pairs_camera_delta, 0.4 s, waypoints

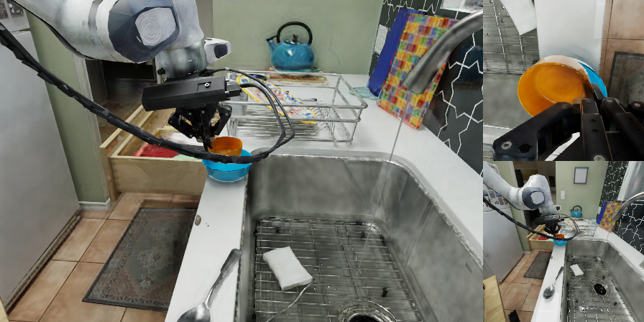R -68 -31 680, 17 78 60, -98 10 15, 4. Camera 394, 2 -88 -48

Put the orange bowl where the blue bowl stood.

position x=-8 y=+54 z=-86 rotation rx=+0.8 ry=-0.8 rz=-0.5 grip=-4
